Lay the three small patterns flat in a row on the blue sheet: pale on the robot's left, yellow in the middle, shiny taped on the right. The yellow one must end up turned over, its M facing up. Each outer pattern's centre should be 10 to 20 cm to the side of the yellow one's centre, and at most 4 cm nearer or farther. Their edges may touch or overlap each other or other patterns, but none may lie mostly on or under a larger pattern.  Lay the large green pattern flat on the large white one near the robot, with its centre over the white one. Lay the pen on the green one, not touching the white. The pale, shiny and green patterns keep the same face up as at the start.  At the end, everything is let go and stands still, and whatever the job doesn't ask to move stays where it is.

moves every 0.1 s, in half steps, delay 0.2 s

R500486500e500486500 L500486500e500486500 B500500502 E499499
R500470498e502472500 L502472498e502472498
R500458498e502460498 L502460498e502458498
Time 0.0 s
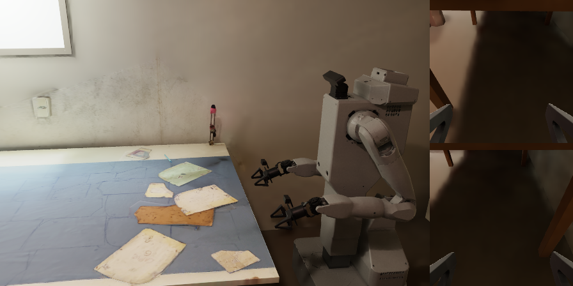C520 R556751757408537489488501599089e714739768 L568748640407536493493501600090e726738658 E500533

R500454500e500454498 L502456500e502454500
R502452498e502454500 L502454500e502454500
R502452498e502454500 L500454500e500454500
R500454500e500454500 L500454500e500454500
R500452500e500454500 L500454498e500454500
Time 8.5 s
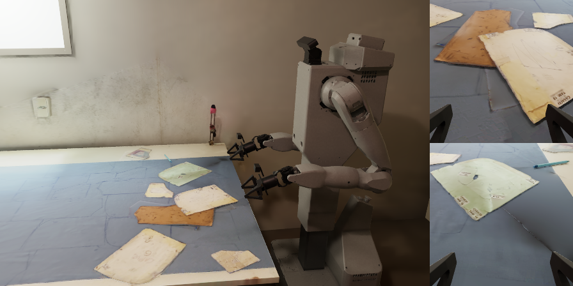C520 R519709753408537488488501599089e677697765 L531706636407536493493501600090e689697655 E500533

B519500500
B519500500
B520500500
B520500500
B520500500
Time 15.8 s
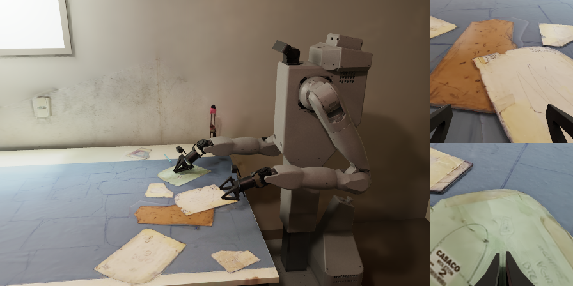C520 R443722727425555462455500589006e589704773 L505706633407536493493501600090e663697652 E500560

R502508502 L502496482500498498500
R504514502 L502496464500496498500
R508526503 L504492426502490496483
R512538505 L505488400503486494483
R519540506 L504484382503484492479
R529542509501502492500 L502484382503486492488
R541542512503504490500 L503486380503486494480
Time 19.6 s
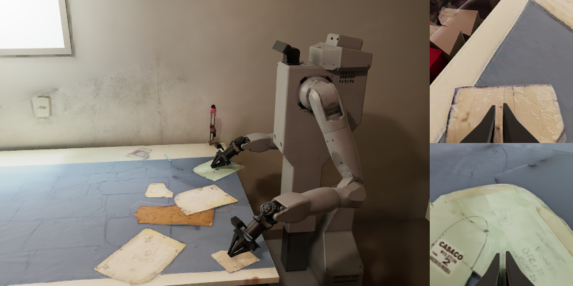C520 R494722745421553468462500593006e643696786 L512718535429558460451499587008e642698615 E500560

R517528506503502490500
R517528506503500490500
R517530506503500490500
R517530506501502490500
R517528506503502490500
R517530506503500490500
R517530506503500490500
R517530506503502490500
R517528506503502490500
R517528506501502490500
R517530506503500490500
R517530506503500490500
R517530506503502490500
R517528506503502490500
R517528506503502490500
R516522504503500490500 L498506498
R514514503503500490500 L496514498
R512498503503500490500 L498528498
R510480503503500494500 L500540502
R527468509510490505506 L506540505
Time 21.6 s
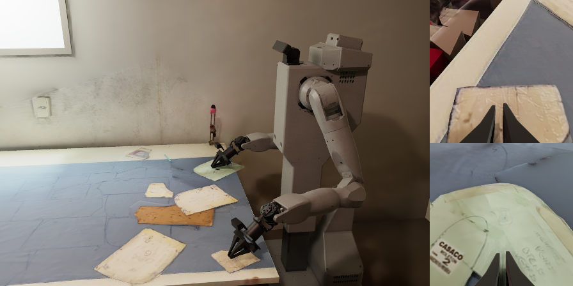C520 R495722745422554468462500593006e644695787 L512720534429557460450499587008e642698614 E500560

R545456513514480518506 L510538505e514494499
R566462523522472524514 L515532512e520492500
R558480522518478518511 L517530514503500494500
R576482520522472522506 L522532516505500492500
R590474524527462531510 L529532527505500492500
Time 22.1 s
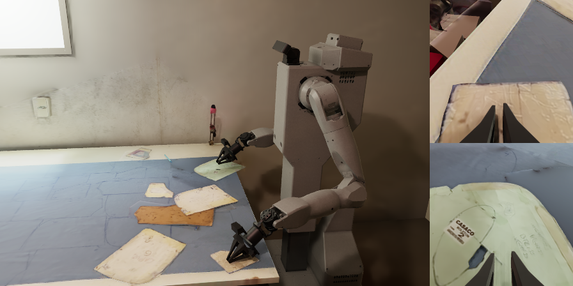C520 R503717747422552465453489588016e649689797 L511723533427553458450500587008e643697614 E500560

R610472528532452538510e570366614 L536530536505500492500
R623486531538446540514e566354614 L545530545505500492500
R630490530542442545510e564350601 L551530550505500492500
R634494528543438547514e589380536 L559530553505500492500
R638496527543436547509e638448396 L561530553505500490500
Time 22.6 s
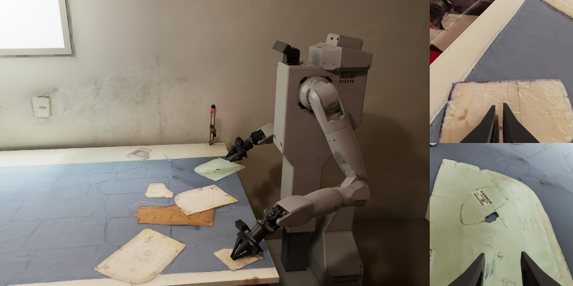C520 R518714753421543456440463571034e661671815 L515723537427553457450500586008e647697617 E500560

R620500521536446538507e636490335 L561528553507500491500
R607504517529458531500e623514310 L561528551507498493500
R585506517524468525500e597518325 L561528551505498492500
R567508517520476516500e573520347 L561528553505500492500e560478537
R551510511515484510500e552520367 L559526551505500492500e559476532
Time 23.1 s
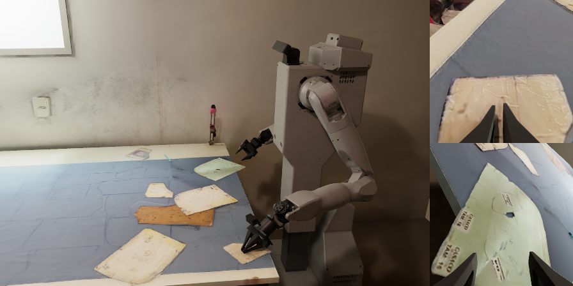C520 R534711757427534440436436542049e676662809 L526723548427553457449499586008e660696627 E500560

R534508506509492507500e536522387 L557526550505500492500
R518502504504498504500e520520408 L546526541505500492500
R504496500 L535526532505500492500
R496490498 L524526521505500490500
R496490500e498506484 L518526516507500493500
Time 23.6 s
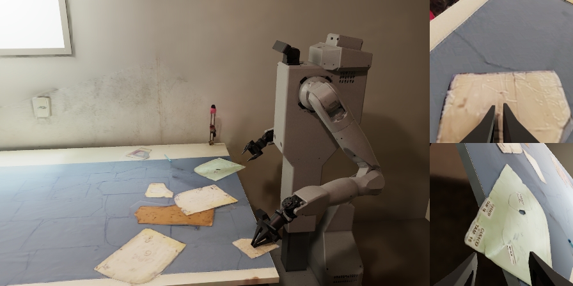C520 R542714759430535437436430532049e685666788 L536723557427553456449500586008e670692634 E500560

R498492500e500506484 L515526514507500493500
R496492500 L513524511505500492500
R500494498 L513524511505502492500
R500496498 L513526511505502492500
L513526511505500492500
